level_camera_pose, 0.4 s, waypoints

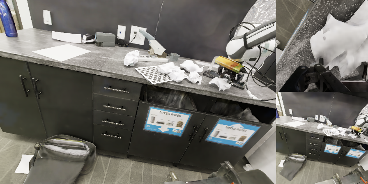R 604 312 751, 20 97 14, -51 -2 86, 59. Camera 347, 9 53 84, 99 -17 0
R651578438520597514449498586059

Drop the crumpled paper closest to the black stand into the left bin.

R651578438521597515450498586019
